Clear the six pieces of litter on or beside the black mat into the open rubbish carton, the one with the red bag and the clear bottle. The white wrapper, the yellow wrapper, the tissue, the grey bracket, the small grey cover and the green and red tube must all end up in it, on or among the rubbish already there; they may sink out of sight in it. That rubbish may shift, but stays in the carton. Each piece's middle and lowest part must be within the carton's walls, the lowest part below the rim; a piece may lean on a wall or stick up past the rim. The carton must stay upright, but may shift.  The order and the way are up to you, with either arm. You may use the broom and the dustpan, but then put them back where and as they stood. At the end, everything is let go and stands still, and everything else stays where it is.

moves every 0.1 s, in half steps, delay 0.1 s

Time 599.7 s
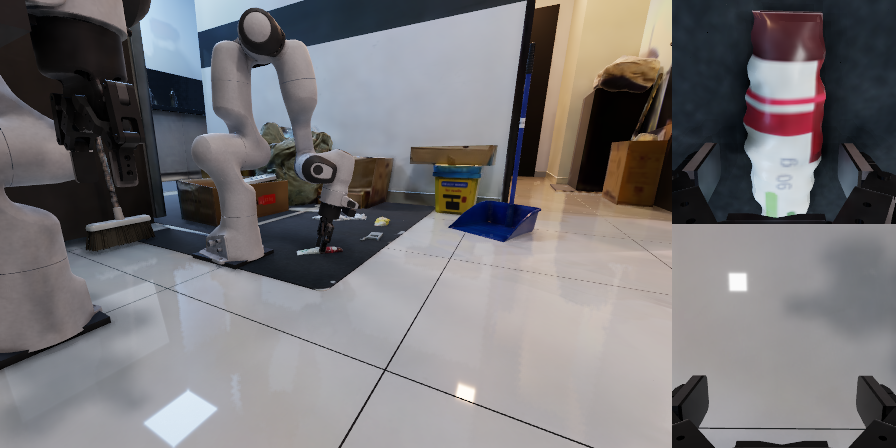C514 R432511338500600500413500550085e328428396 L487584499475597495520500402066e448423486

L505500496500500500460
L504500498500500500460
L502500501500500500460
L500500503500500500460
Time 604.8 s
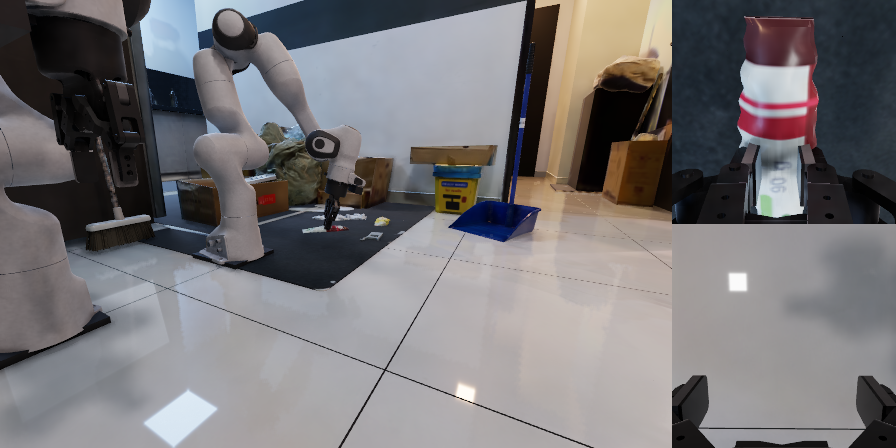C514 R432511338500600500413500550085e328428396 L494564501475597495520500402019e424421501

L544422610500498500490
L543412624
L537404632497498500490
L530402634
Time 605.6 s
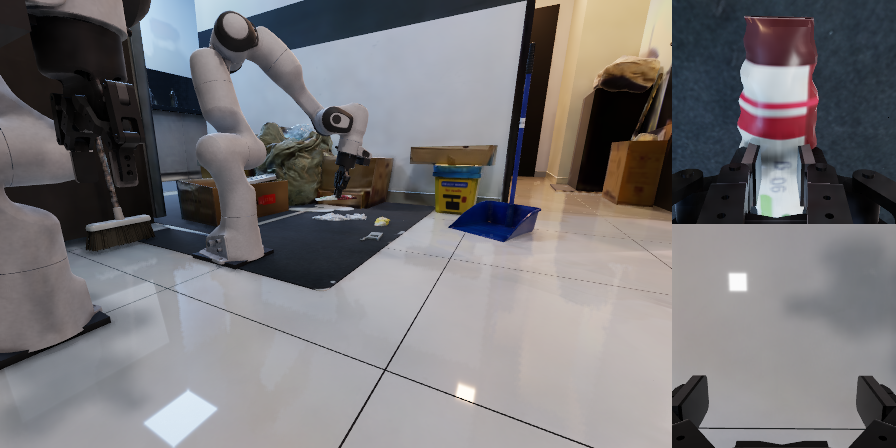C514 R432511338500600500413500550085e328428396 L503541538475597494526501403019e421421503

L496438590
L494446584
L490454588499502502490
L486458590
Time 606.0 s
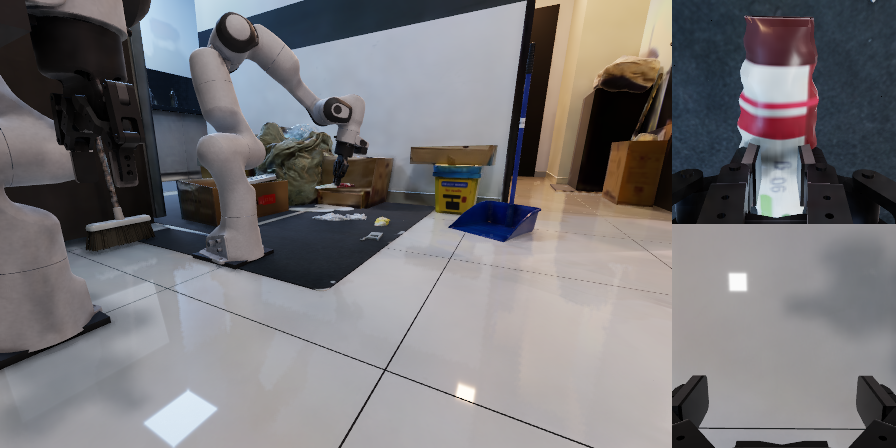C514 R432511338500600500413500550085e328428396 L502532552476597493528500404019e420422504

L482466592498500503490
L479470593
L476478593
L477484591496500502490
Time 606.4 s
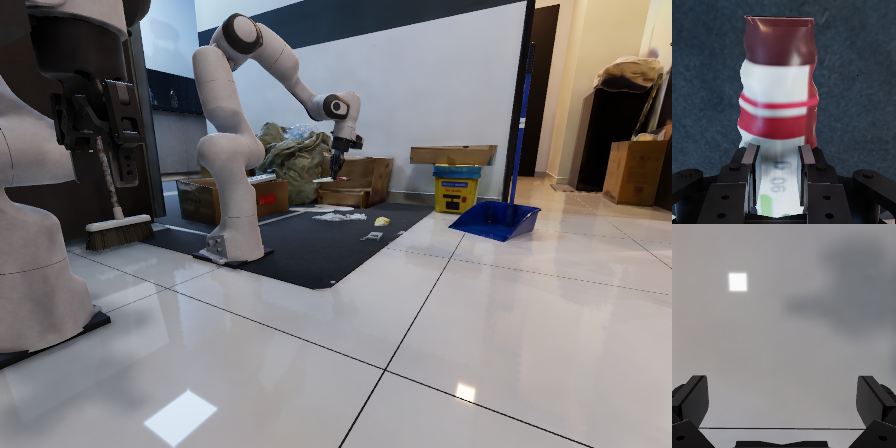C514 R432511338500600500413500550085e328428396 L498528566476597494529501404019e423421504

L474490589
L472494589496498502490
L470496588
L469498590
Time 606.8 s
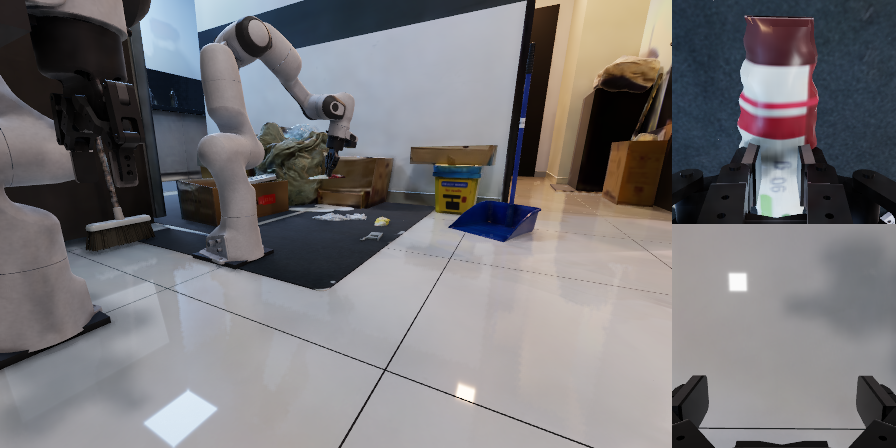C514 R432511338500600500413500550085e328428396 L492526579476597493531501405019e430422503

L466500590499500502490
L465500592
L462502592500500500490
L459502592
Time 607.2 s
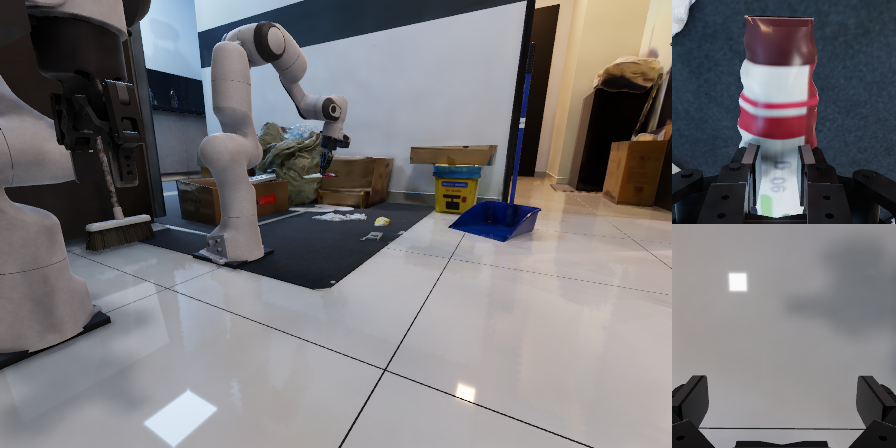C514 R432511338500600500413500550085e328428396 L485526591475597492532500405019e440423502

L456502593501500498490
L455502591
L453502587501500498490
L452504585
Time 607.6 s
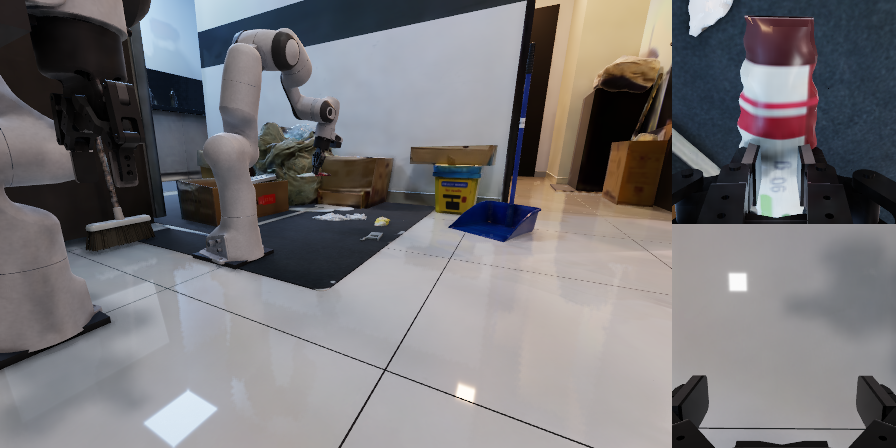C514 R432511338500600500413500550085e328428396 L476526603475596492534501406019e449426504

L452504582498500499490
L450504580
L447504578498500499490
L445504574
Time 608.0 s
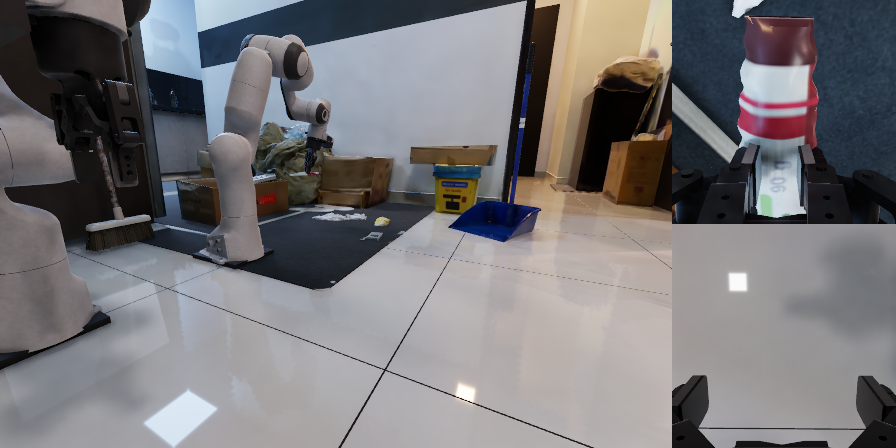C514 R432511338500600500413500550085e328428396 L466526614475596492536501407019e454429508

L445504571497500498490
L445504568
L441502566496500495490
L440502565
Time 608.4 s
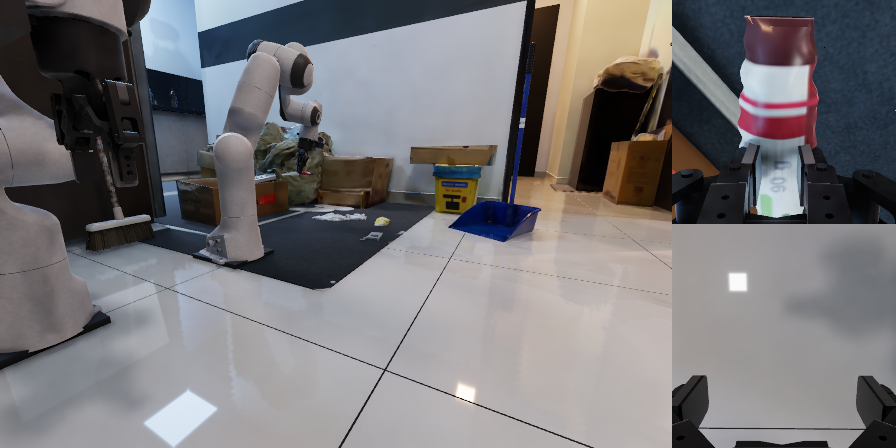C514 R432511338500600500413500550085e328428396 L455526624474596492538502407019e457433515

L438502561496500495490
L436502559495500496490
L436502557495500496490
L436502557496500495490
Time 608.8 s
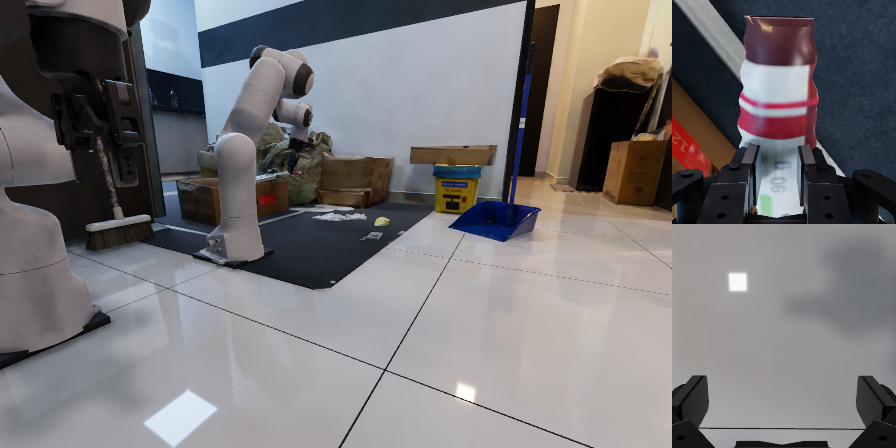C514 R432511338500600500413500550085e328428396 L442526632474596491540502408019e457436521

L434502555496500495490
L433500554
L431500553496500495490
L430500552
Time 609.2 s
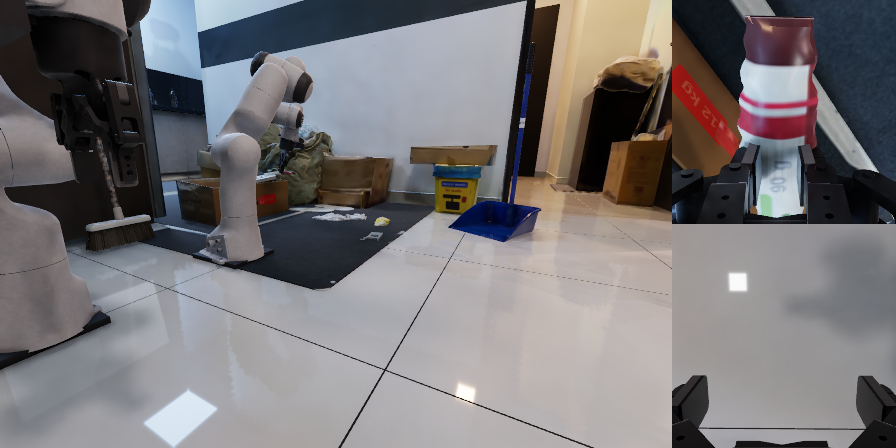C514 R432511338500600500413500550085e328428396 L430526639474596490541502409019e456440528

L429500549496500495490
L428500548
L427500545499500494490
L426500544499500494490
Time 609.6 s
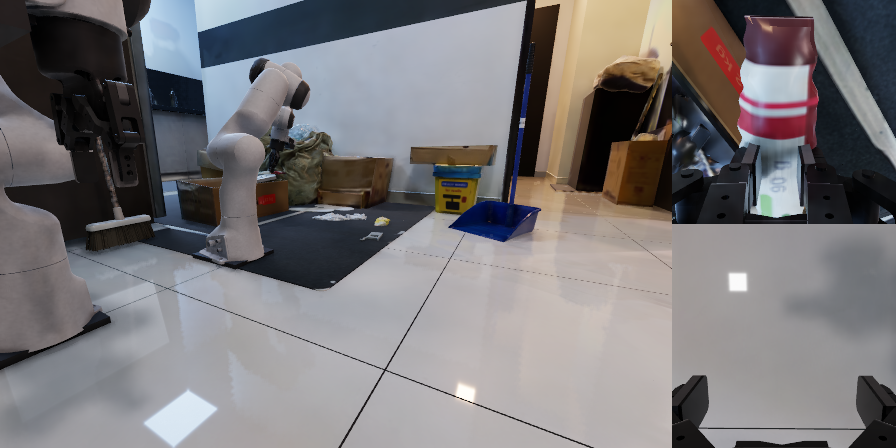C514 R432511338500600500413500550085e328428396 L416526645474596489543502410019e452443535

L425500541498500493490
L424500540498500493490
L424500540498500493490
L423500537499500494490
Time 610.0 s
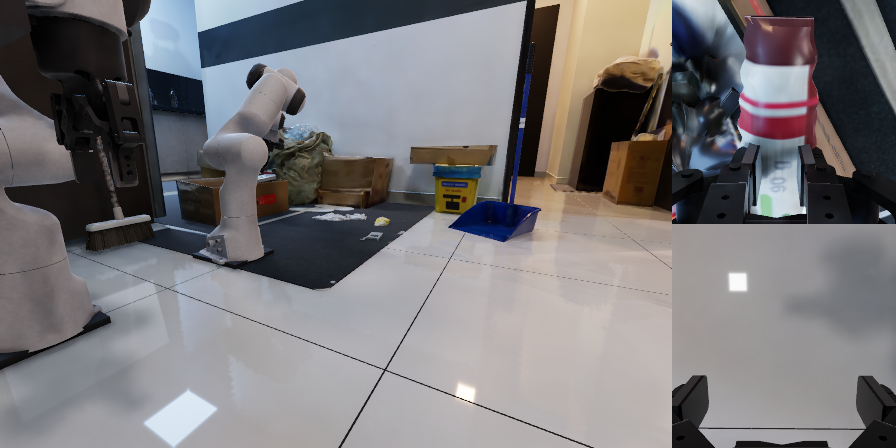C514 R432511338500600500413500550085e328428396 L402526649474596488545502411019e448447541

L422500536499502494490
L423500534501502493490
L423502531501502493490
L420502529501500493490
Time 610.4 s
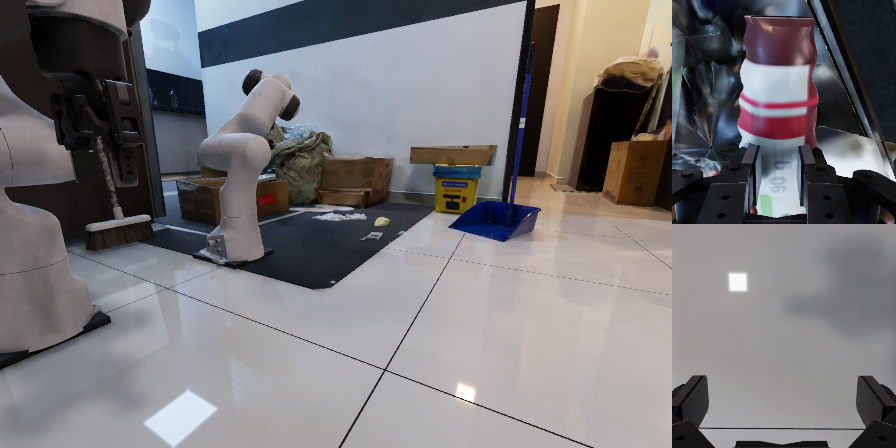C514 R432511338500600500413500550085e328428396 L388527652474596488547502412019e442450547

L424514527501502493490
L426528527501504493490
L442550523501504493490
L456570524501504493490
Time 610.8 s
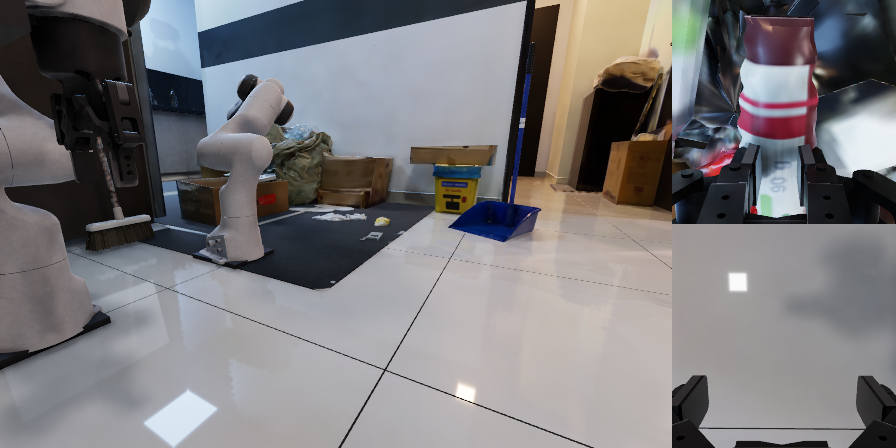C514 R432511338500600500413500550085e328428396 L374529653475596487549501413019e436454551

L476584524502506494490
L490592525504506495490
L502596524504506495490
L506594522505506496490
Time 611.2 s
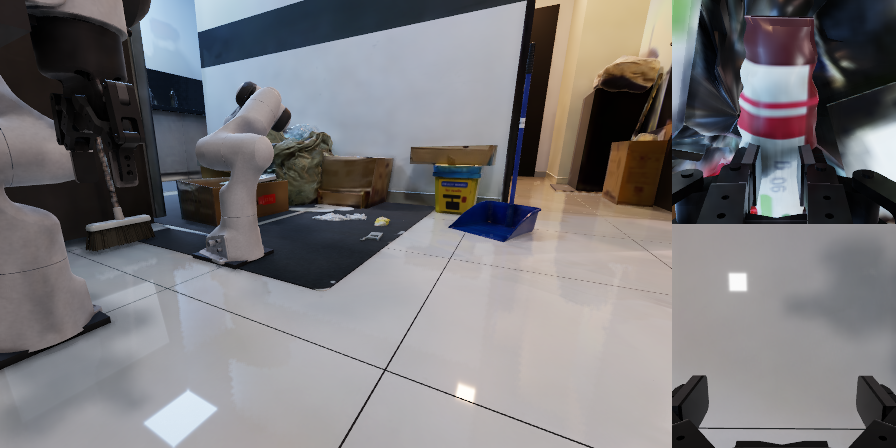C514 R432511338500600500413500550085e328428396 L369542654475596485549499413019e433460555

L508568519506504495490
L506558515506504495490
L507548513508502493490
L506544512506502492490
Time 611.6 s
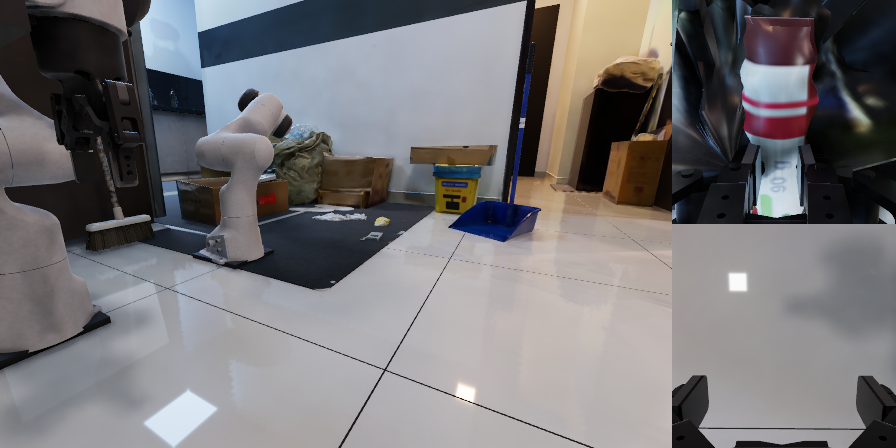C514 R432511338500600500413500550085e328428396 L369554654474595485548499412019e434465558

L506540512506502492490
L506536512508502493490
L506530515508502493490
L507524513506502495490
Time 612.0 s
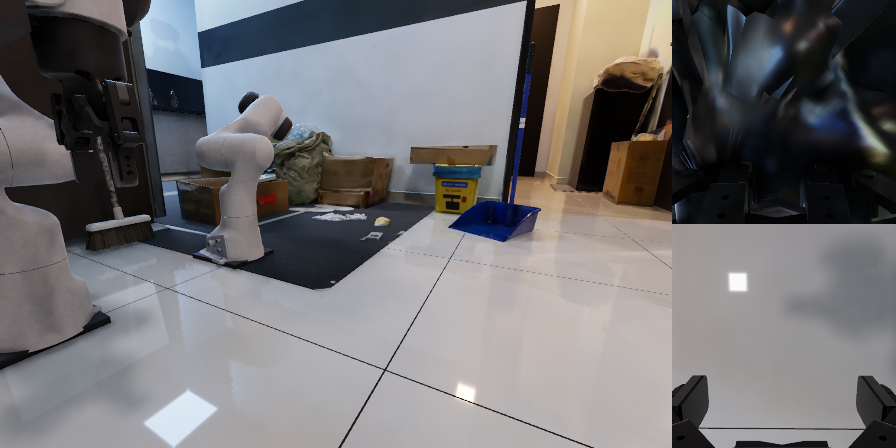C514 R432511338500600500413500550085e328428396 L368560654475596485548499412019e434467559

L507522513506502495490
L507520513508502493490
L507520513508502493490
L507520513506502492490
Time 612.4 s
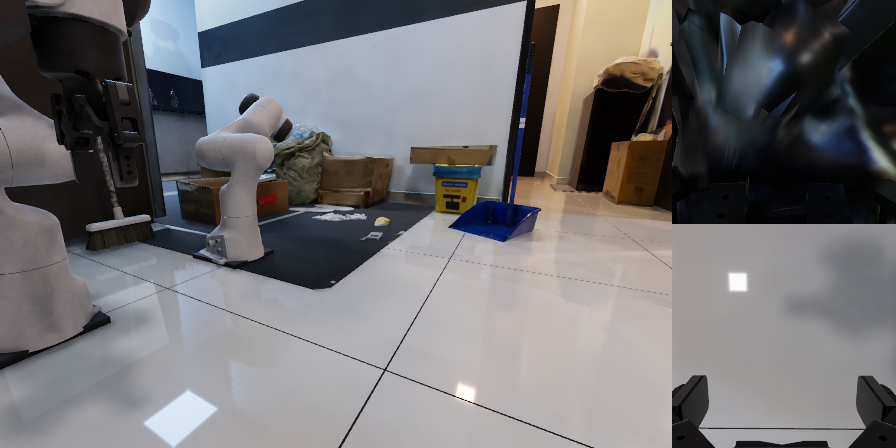C514 R432511338500600500413500550085e328428396 L368563654474595485547499412019e434469560

L507514513506502492540
L507508513508502493540
L506502515506502495540
L509500515506502495533
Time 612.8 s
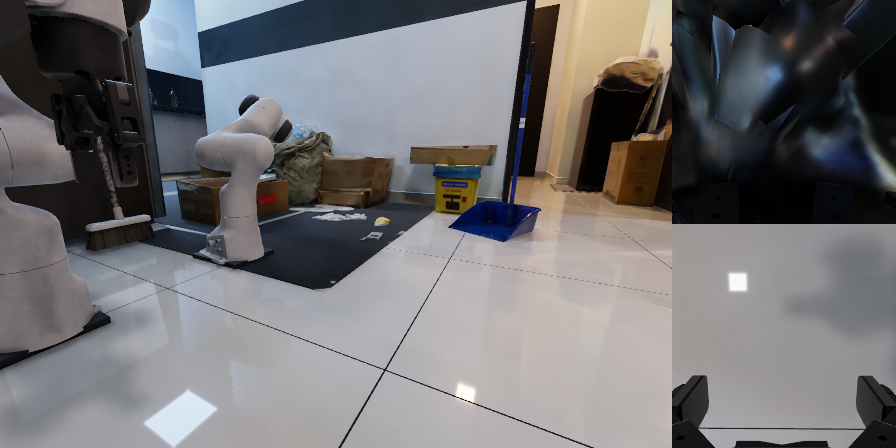C514 R432511338500600500413500550085e328428396 L368565654475596485547499412032e433469560

L509500515506502495525
L509500515506502495516
L507500511505502494509
L505500506504502495500
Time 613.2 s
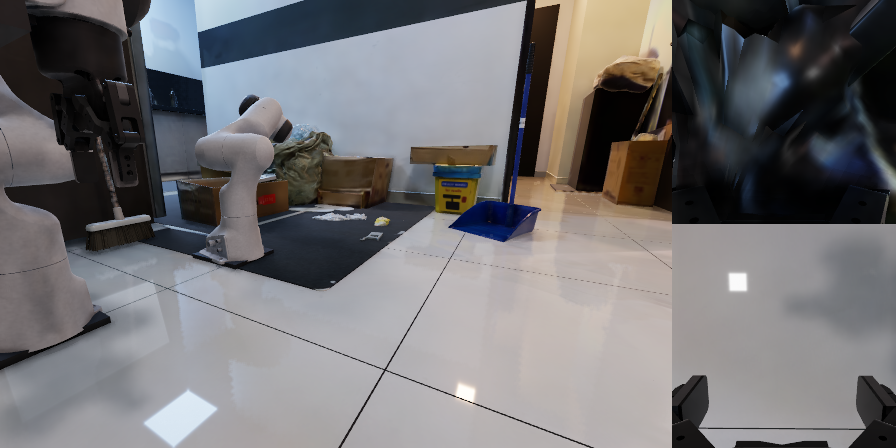C514 R432511338500600500413500550085e328428396 L369565655475596487547500412060e433470560

L502500504
hold
hold
hold
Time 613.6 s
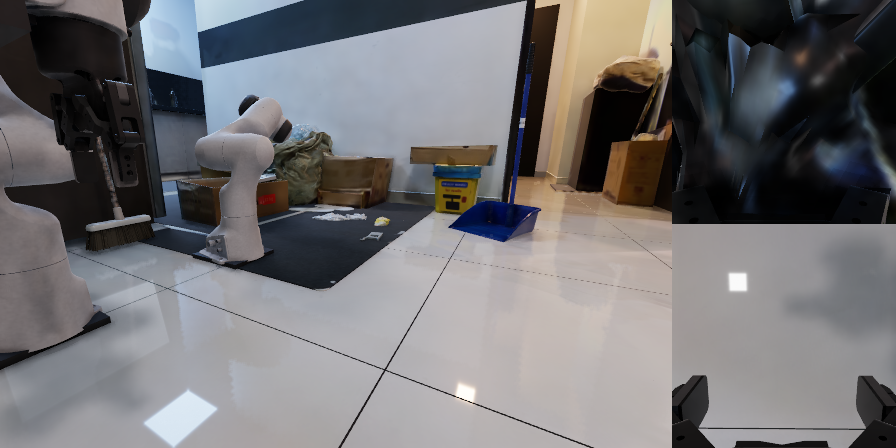C514 R432511338500600500413500550085e328428396 L369565656477596488547500412061e433470560

L503496500
L503496500
L503496500
L501496498
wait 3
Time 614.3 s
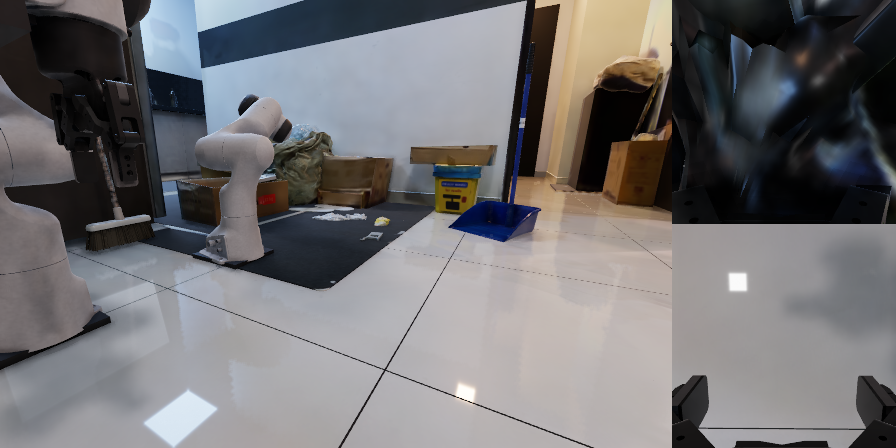C514 R432511338500600500413500550085e328428396 L369565656477597488547500412061e433469560

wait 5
L500480497
L501460498
L501430498
L499404494
L500374490
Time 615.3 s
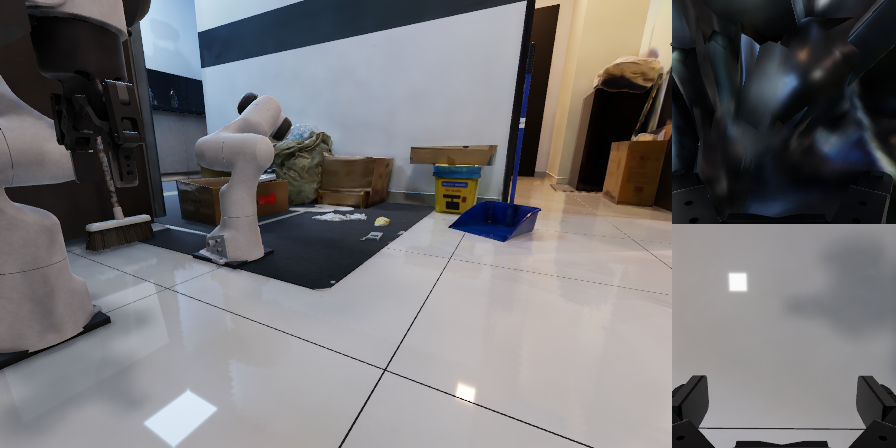C514 R432511338500600500413500550085e328428396 L370560657478597490547501412061e433467559

L501354488
L527348475
L549352462496498505500
L569390450496494505500
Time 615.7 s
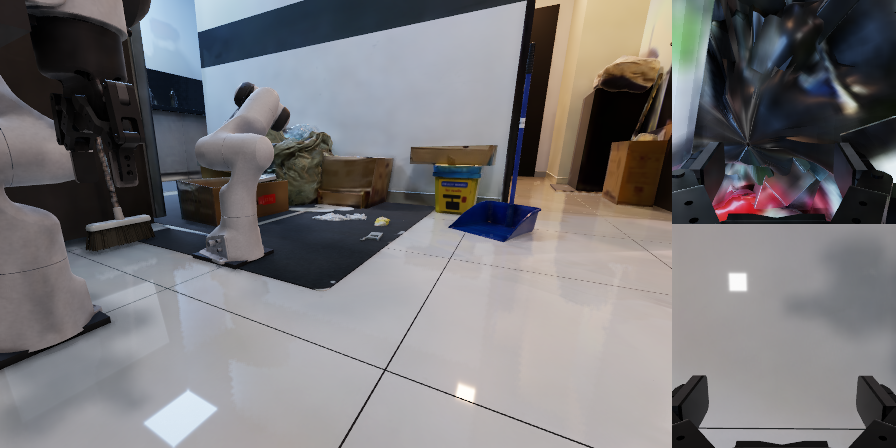C514 R432511338500600500413500550085e328428396 L371541656479597490546501411061e433458554

L579430440498490503500
L583468432498486503500
L580490426500484503500
L577498426500482503500
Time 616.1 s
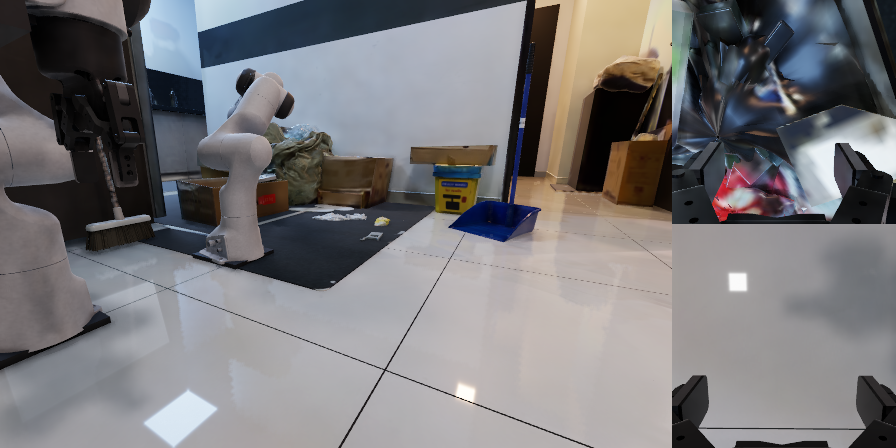C514 R432511338500600500413500550085e328428396 L383529650480598490547500412061e438448545

L575498429505482504500
L574498431505482504500
L573496432505484504500
L574496433506484502500
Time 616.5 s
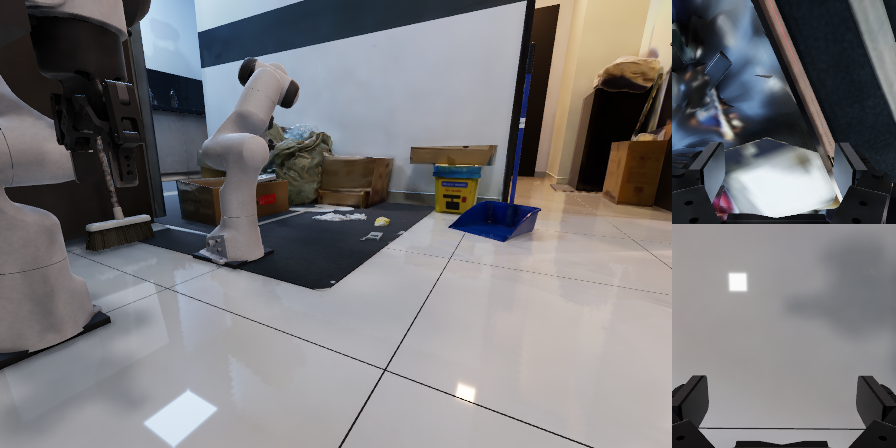C514 R432511338500600500413500550085e328428396 L396529641482598489552500415061e443441536

L573494435508484503500
L572496437508484503500
L572498437508482503500
L570500438507482501500
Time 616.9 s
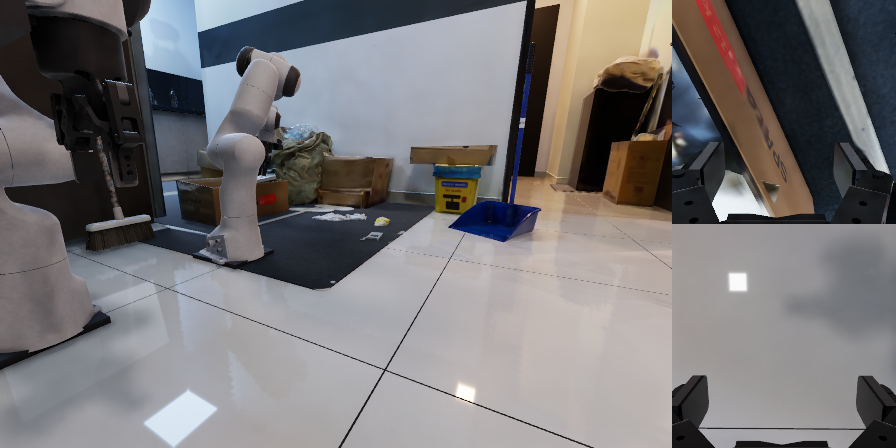C514 R432511338500600500413500550085e328428396 L409529632483598489557501418061e445434527

L569502440507482501500
L568504441507484501517
L568506444509484502517
L570510445509484502513
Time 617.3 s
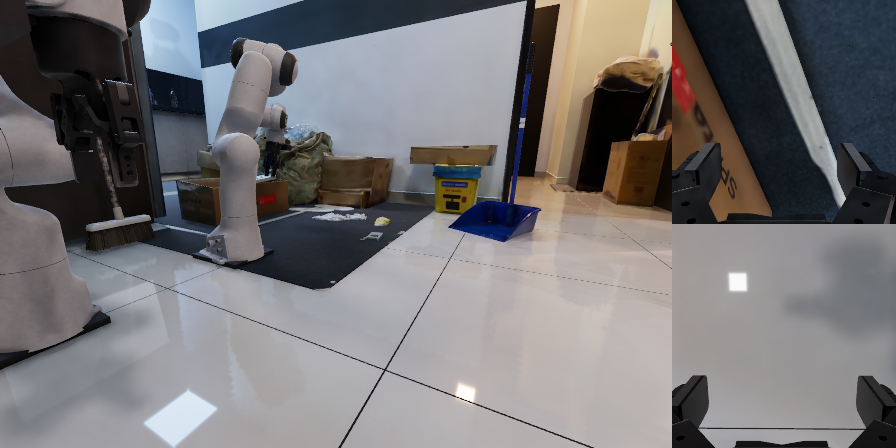C514 R432511338500600500413500550085e328428396 L421531624485598490561501421068e443429518

L570512445509482502505
L569514447508482499500
L568516449508482499500
L566516450508482499500
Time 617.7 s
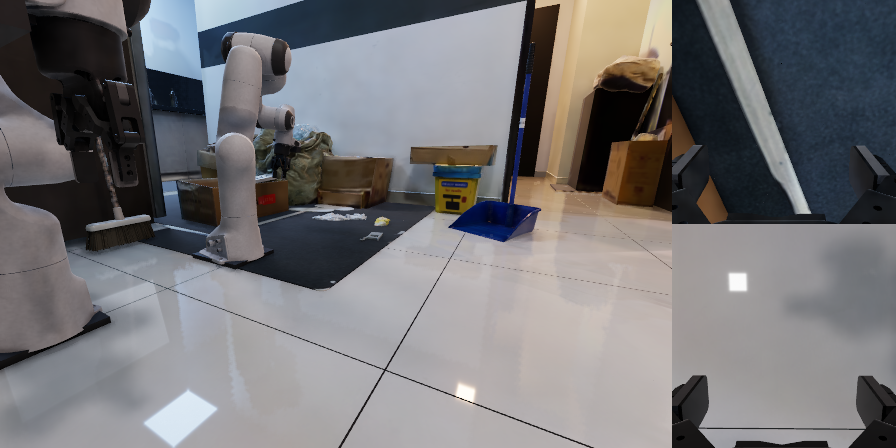C514 R432511338500600500413500550085e328428396 L434533615485598491565502424077e438425511

L566516450508482499500
L567516453508482499500
L568518454508482499500
L568518454507482498500
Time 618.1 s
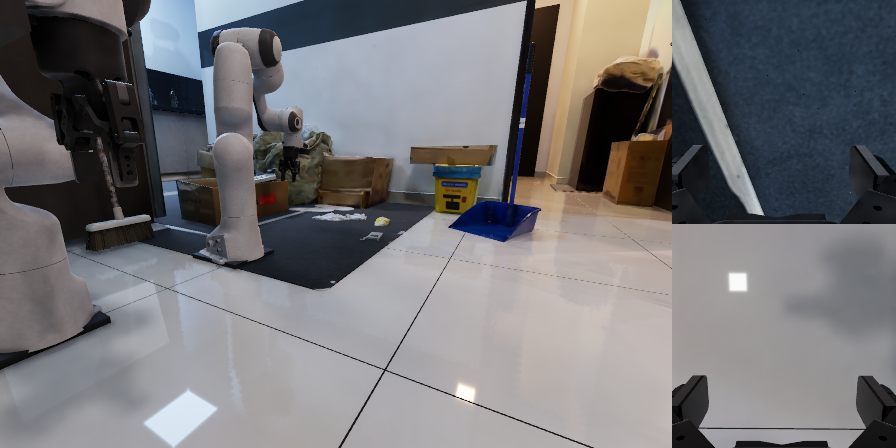C514 R432511338500600500413500550085e328428396 L446537607487599491569503428077e432423506

L570518455508482499500
L569518457508482499500
L570518458508482499500
L570520458508482499500
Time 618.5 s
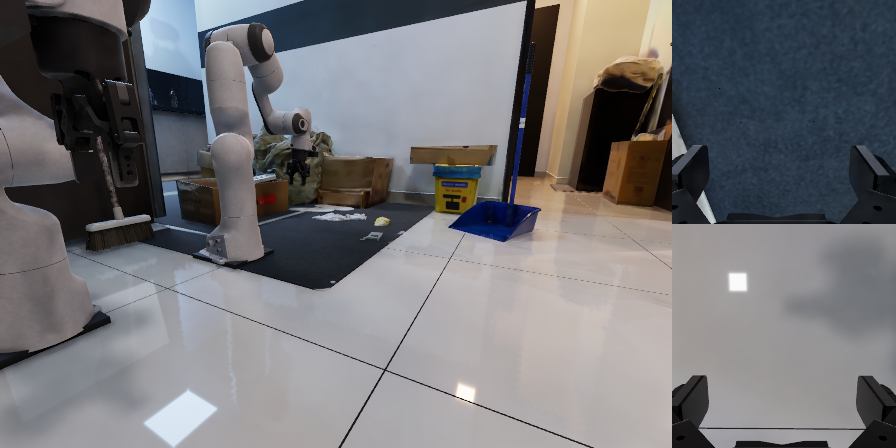C514 R432511338500600500413500550085e328428396 L458540599489599492573502431077e427422504

L569520460507482501500
L569520460507482501500
L569520463507482501500
L569522463507482501500
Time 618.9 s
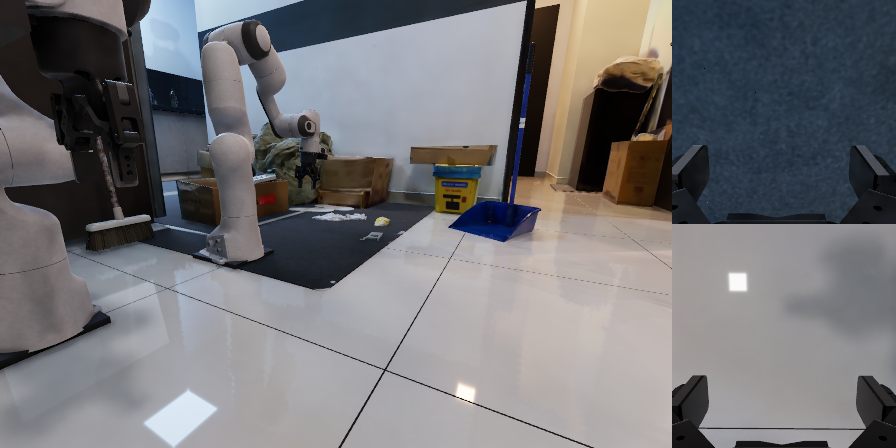C514 R432511338500600500413500550085e328428396 L470543590492599493576502435077e426421503

L572522462507480501500
L573524461507480501500
L576524460507480498500
L575526462506480499500
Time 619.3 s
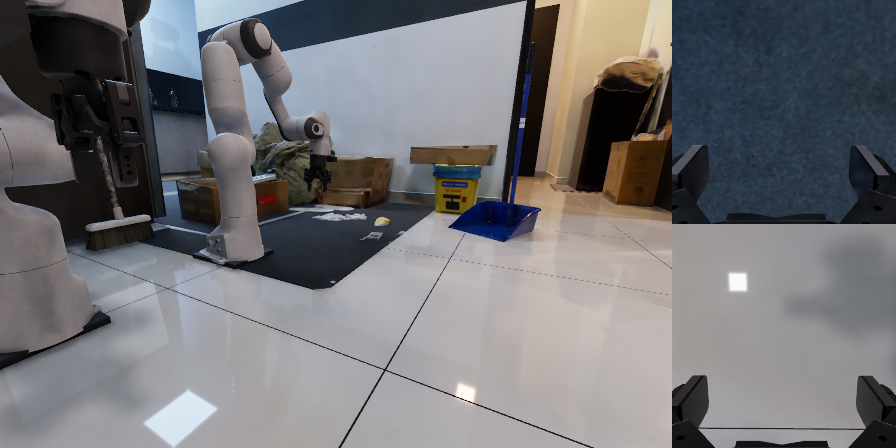C514 R432511338500600500413500550085e328428396 L481546582493600495579503439077e428421502

L574526463506478499500
L574528466507478501500
L574532469507480501500
L577534469506480502500
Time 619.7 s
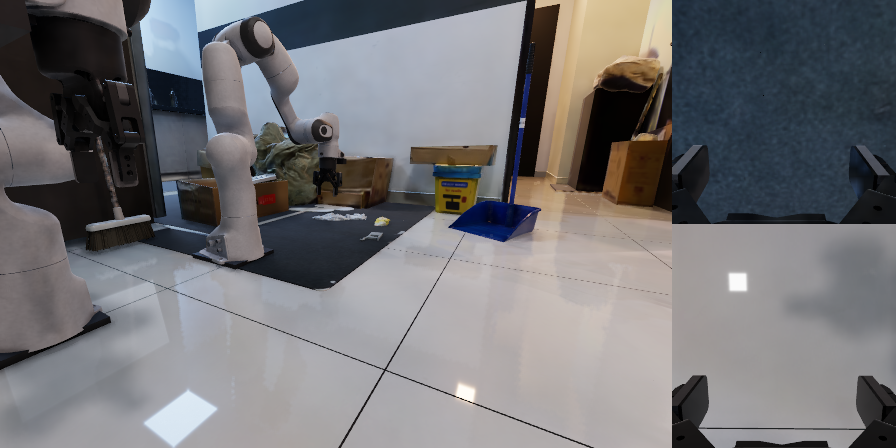C514 R432511338500600500413500550085e328428396 L493549574496600495582501443077e431421501

L577534469506480502500
L578534472508480503500
L578534472508480503500
L579534473509480502500
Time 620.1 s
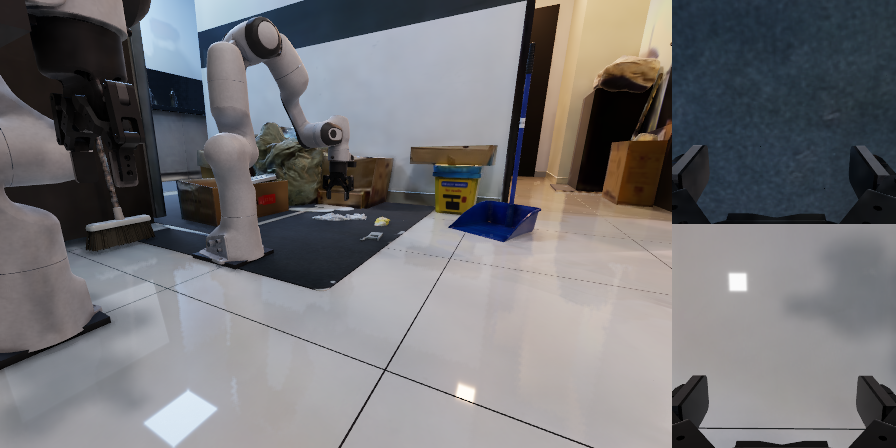C514 R432511338500600500413500550085e328428396 L505552565498600495585500447077e437422500

L582532475509480502500
L583532478509480502500
L587530479508480503500
L589532480508480503500
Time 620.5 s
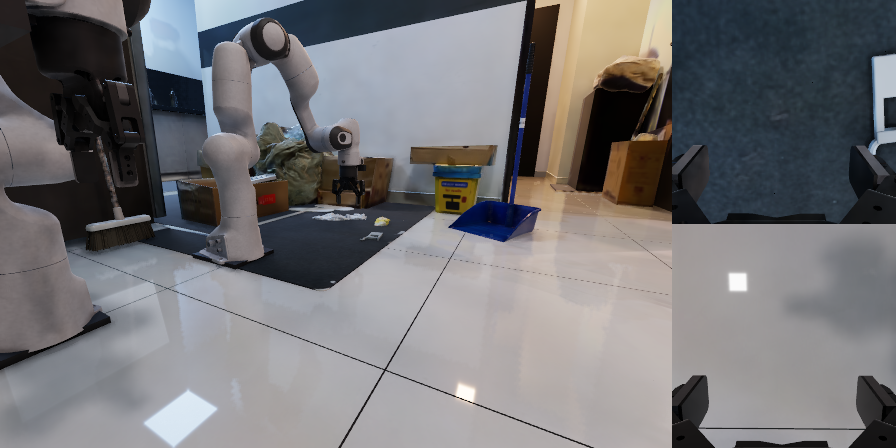C514 R432511338500600500413500550085e328428396 L516556557499600496588499452077e444423498

L590534481509480502500
L590540481509480502500
L589546480509480502500
L583554484509482502500
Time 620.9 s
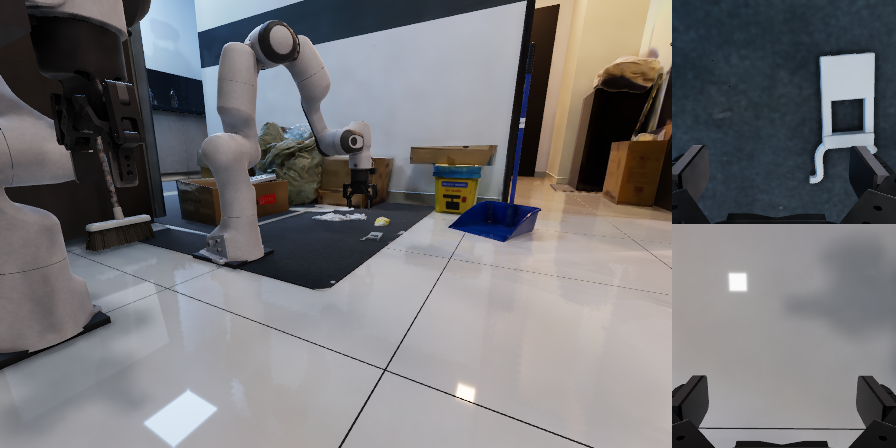C514 R432511338500600500413500550085e328428396 L527559549501600497590498457077e453426495

L576558490508486503500
L561552499508488503500
L549552508508490503500
L543548513506490502500
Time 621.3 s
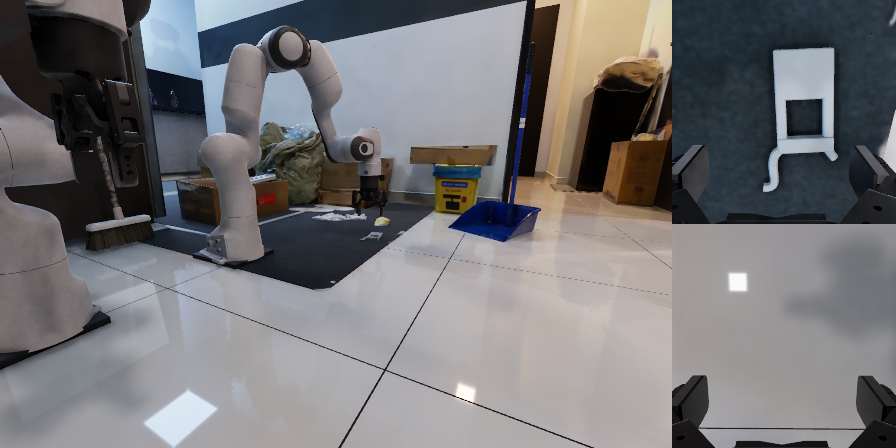C514 R432511338500600500413500550085e328428396 L536566544501600497591498460077e462429492

L536544515506490502500
L532540517506492502500
L528536519504492501500
L528532519504492501500
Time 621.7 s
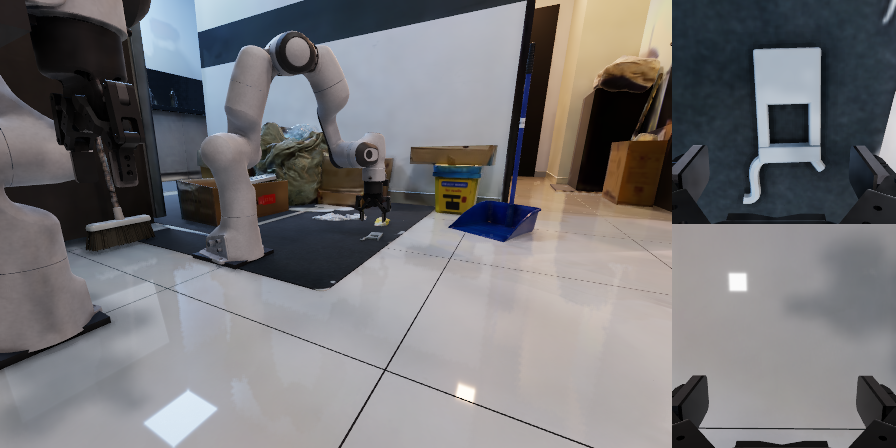C514 R432511338500600500413500550085e328428396 L539570542500600498592499461077e467432491

L524528521504494501500
L523528523504494501500
L523530523504494501500
L521528522504494501500
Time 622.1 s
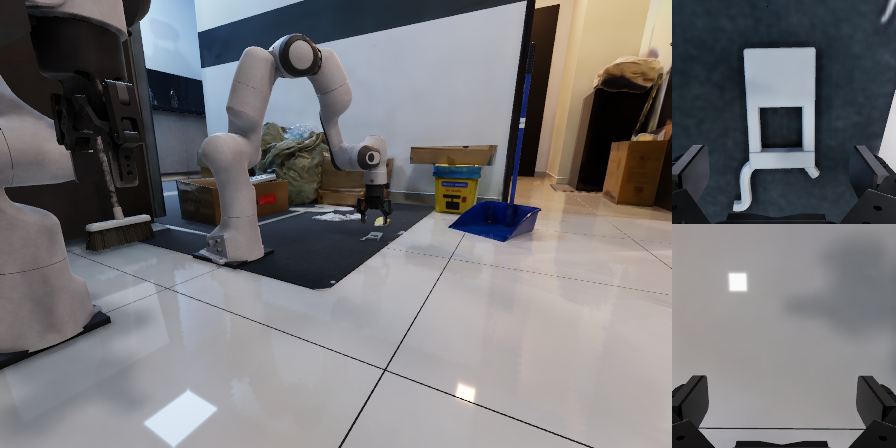C514 R432511338500600500413500550085e328428396 L540573541500600498592499461077e469434490

L520524523504496501500
L517520523
L517514523
L517512523
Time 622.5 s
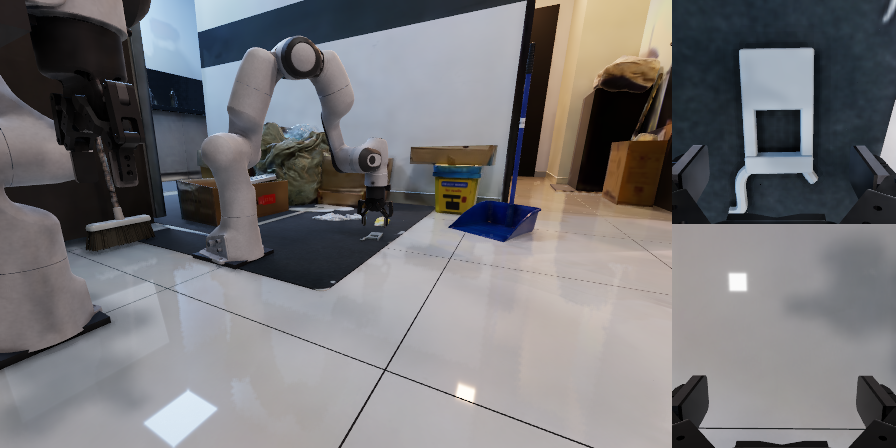C514 R432511338500600500413500550085e328428396 L541575541499600498592500462077e471435490

L517512523
L516512522
L513512520
L509510515
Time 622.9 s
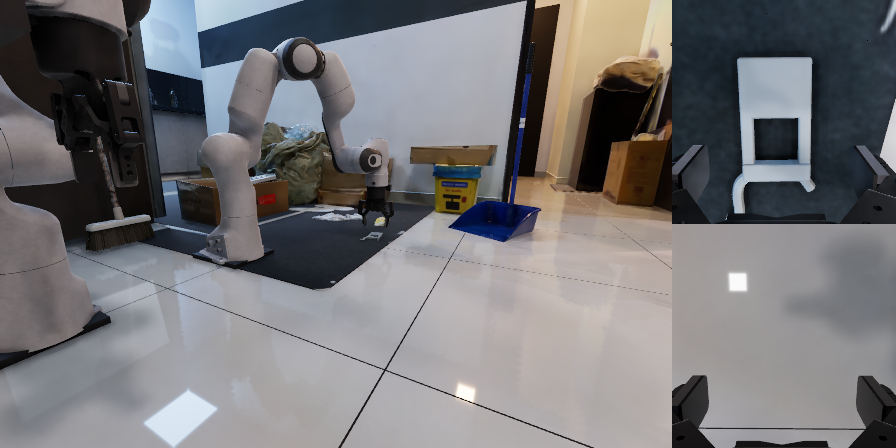C514 R432511338500600500413500550085e328428396 L542575543500600499593500463077e472436490

L507506508
L503502502
hold
L498496499
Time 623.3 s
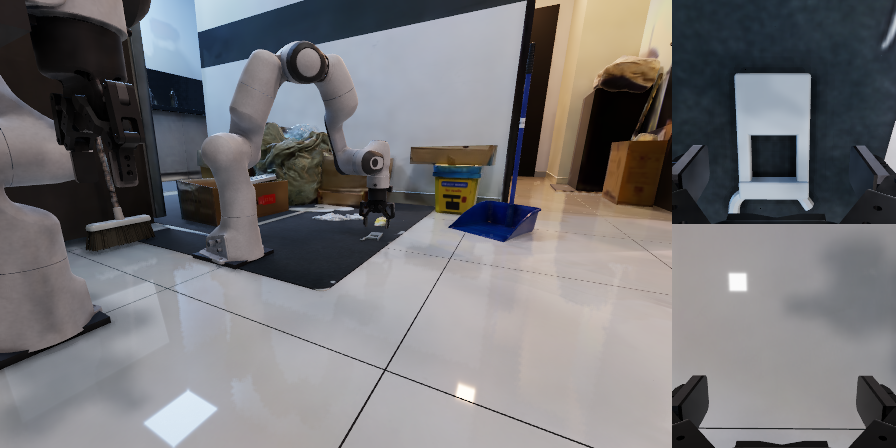C514 R432511338500600500413500550085e328428396 L543577544499600500593501463077e474437490

L497496498
L497496498
L497496498
L497496498
L497496498
L497496498
L497496498
L497496498
L497496498
L497498498
L494500498
L494500498
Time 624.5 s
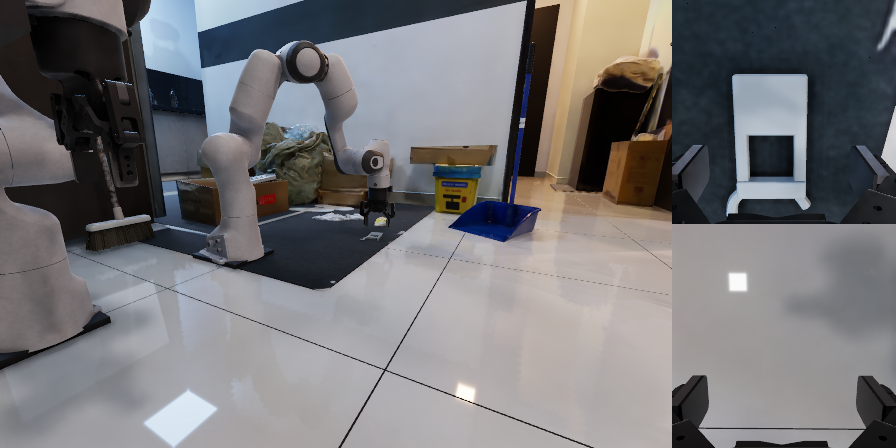C514 R432511338500600500413500550085e328428396 L543576544500600500593500463077e474437490

L496500499
hold
hold
hold
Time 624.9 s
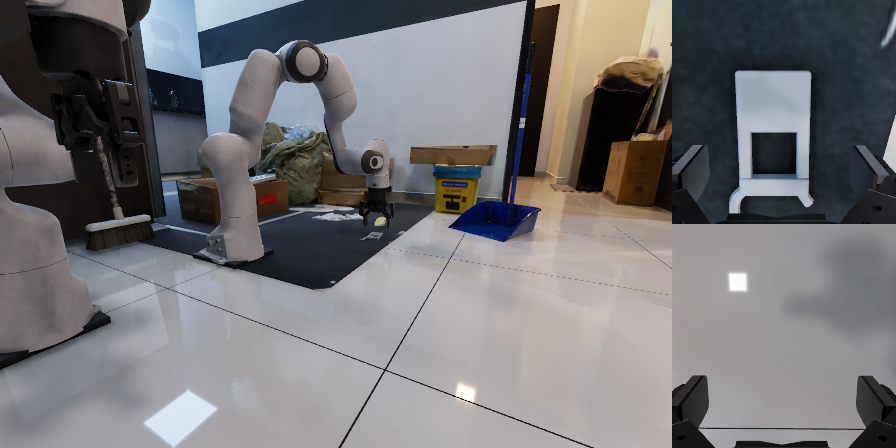C514 R432511338500600500413500550085e328428396 L543576544500600500593500463077e474437490

L496516502
L492532504
L495544504
L496554505
L504552505
L506548505
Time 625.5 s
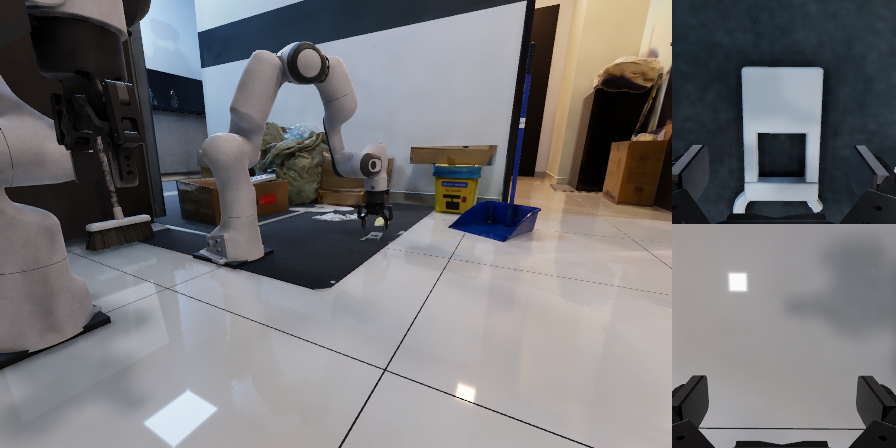C514 R432511338500600500413500550085e328428396 L541580544500600499593500464077e475438491

L509534505
L511524506
L512516507
L514514508
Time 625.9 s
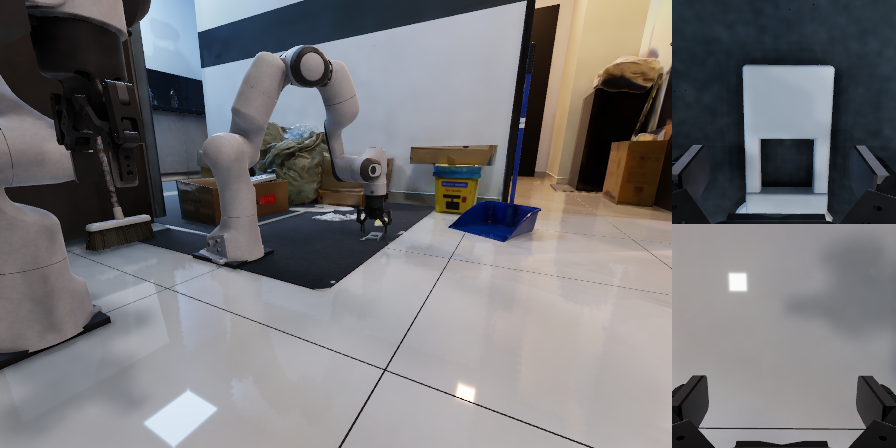C514 R432511338500600500413500550085e328428396 L540583544499600499593500464077e477440491

L512512507
L514512505
L514512505501502498460
L511510506500502500460
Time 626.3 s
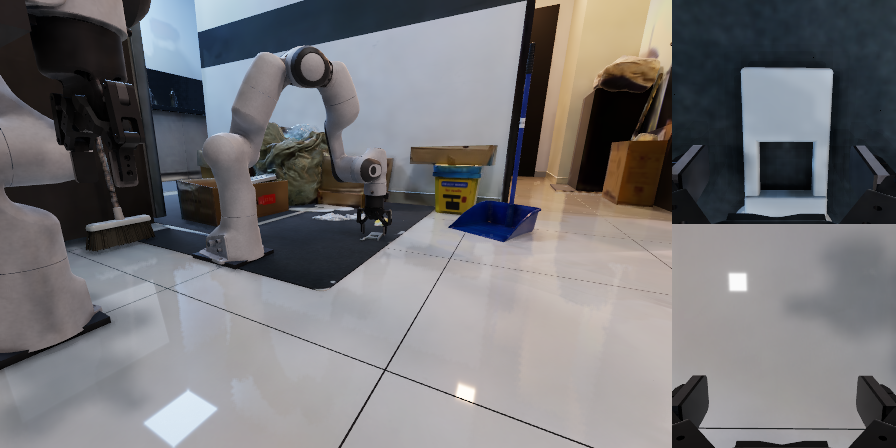C514 R432511338500600500413500550085e328428396 L541584544500600500593500464076e477440491

L506508505500502500460
L503504502500500500460
L502500501500500500460
L501498498500500500460
